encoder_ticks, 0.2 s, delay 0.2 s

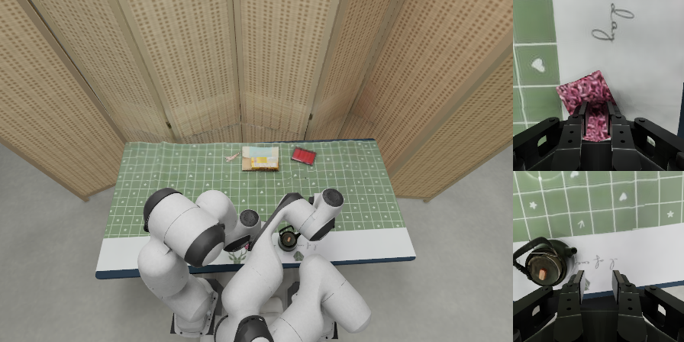R joints -50 -76 65 -173 63 101 -85, 256 -247 170, -1 -1 -100, -6 -100 1, 31. L joints -35 9 -4 -167 15 177 -10, 240 21 22, 1 -1 -100, -100 0 -1, 20. Camera -87 -7 1261, 49 1 -87, 3 -100 0
1484,1186,2790,77,2767,3202,1081,31,1649,2153,1998,151,2220,4062,1937,20

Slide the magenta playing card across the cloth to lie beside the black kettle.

1484,1186,2790,77,2767,3202,1081,31,1634,2146,1972,153,2202,4036,1908,20
